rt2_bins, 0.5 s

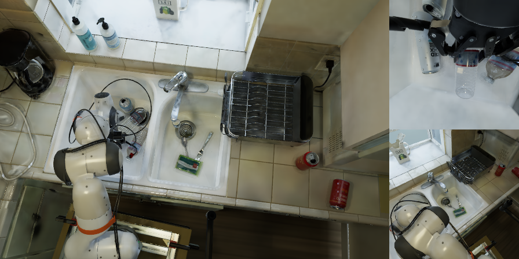R 436 195 -212, -51 -8 -86, 25 -97 -5, 63. Camera 175 -305 1289, 29 6 -96, 21 -98 0

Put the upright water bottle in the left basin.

0 128 128 128 126 129 127 73
